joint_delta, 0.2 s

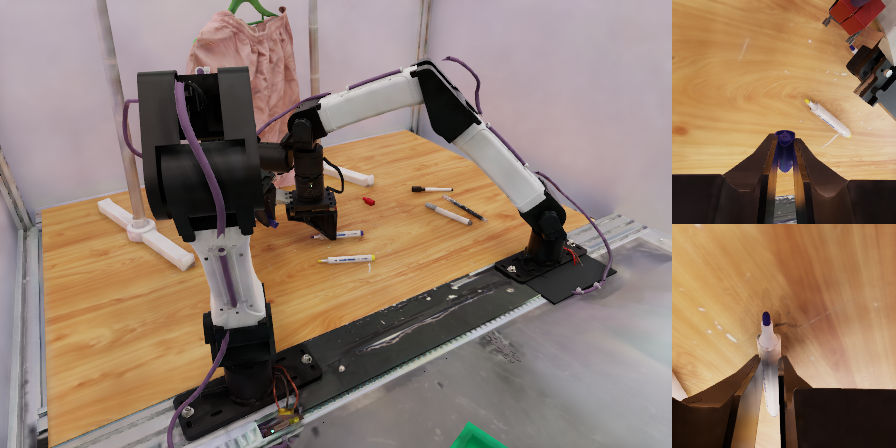R joints 51 138 117 -70 0 -17, 279 22 20, -2 0 -100, 93 -37 -2, 12. L joints -19 70 52 -45 8 -46, 240 174 126, 39 -28 -88, 34 -84 41, 11. Camera -422 409 532, 74 -43 -52, -50 -86 0

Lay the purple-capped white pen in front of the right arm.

R463450482470420523488 L448521486597499405489
